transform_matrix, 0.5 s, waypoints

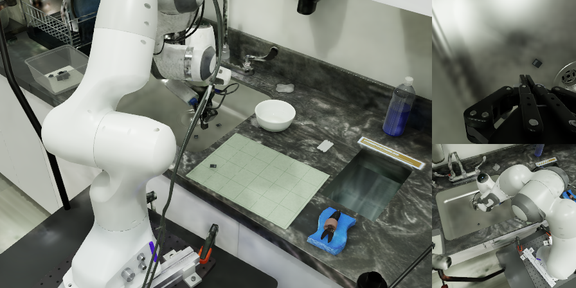R 543 181 -82, -1 -4 -100, 37 93 -4, 6. Camera -439 -544 830, 64 44 -63, 57 -82 1
matrix: -0.928 0.373 -0.013 0.543 0.373 0.927 -0.043 0.181 -0.004 -0.045 -0.999 -0.082; gripper: 0.006

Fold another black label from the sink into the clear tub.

matrix: -0.907 0.407 -0.107 0.507 0.405 0.914 0.039 0.341 0.114 -0.008 -0.993 0.013; gripper: 0.000
